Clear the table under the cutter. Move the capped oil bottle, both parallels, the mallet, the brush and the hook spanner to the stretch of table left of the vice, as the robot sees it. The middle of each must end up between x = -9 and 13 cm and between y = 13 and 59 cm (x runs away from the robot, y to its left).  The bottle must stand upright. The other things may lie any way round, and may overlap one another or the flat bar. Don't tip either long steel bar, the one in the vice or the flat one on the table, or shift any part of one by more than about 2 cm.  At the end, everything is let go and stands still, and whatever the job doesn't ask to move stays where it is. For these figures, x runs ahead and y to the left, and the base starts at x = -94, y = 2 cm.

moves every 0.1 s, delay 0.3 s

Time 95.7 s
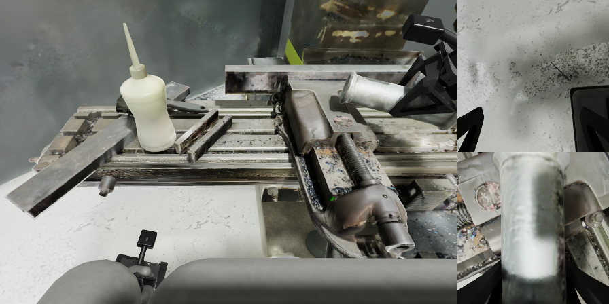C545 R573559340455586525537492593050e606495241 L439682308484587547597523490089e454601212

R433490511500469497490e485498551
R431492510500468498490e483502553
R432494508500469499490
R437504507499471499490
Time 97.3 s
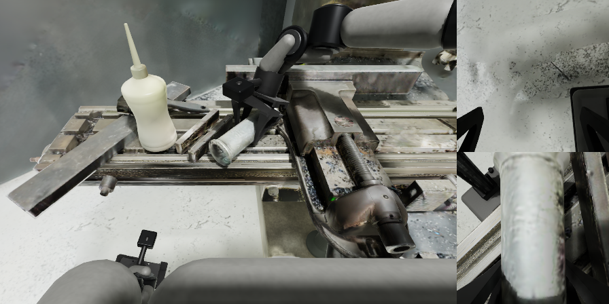C545 R511585344470588464427503568050e584511298 L439682308484587547597523490089e454601212

R495491505
R495491505
R496491505
R497492504
R497492504
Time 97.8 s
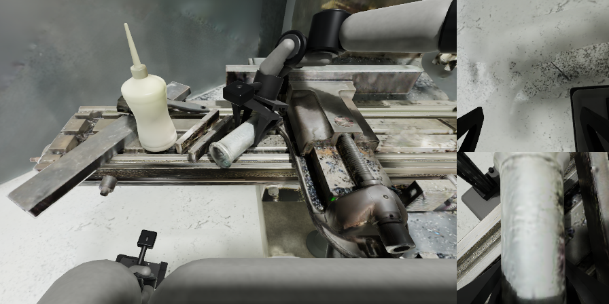C545 R511586344469588464427502568050e584512298 L439682308484587547597523490089e454601212

R497493503
R498495502
R498497500
R499498499
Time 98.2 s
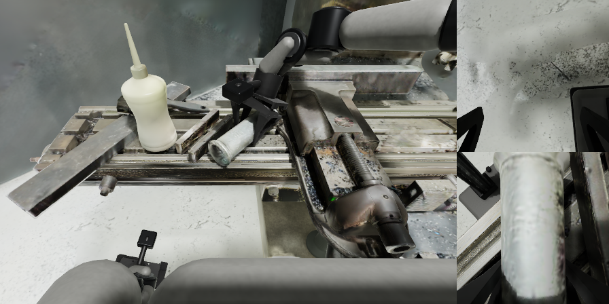C545 R511585345469588465427501568050e583511298 L439682308484587547597523490089e454601212

R499498499
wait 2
R500499500500500500517
R500499500500500500517
R500499500500500500516
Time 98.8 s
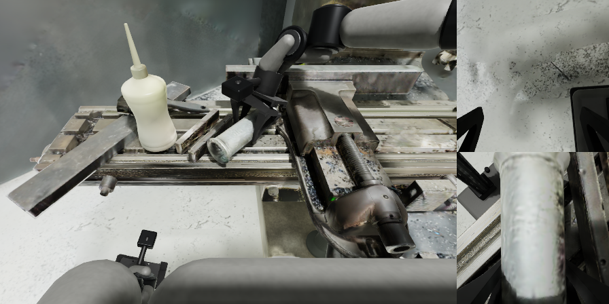C545 R511584345468588466427500569050e583511298 L439682308484587547597523490089e454601212

R505507497
R505508497
R505507498
R503504499
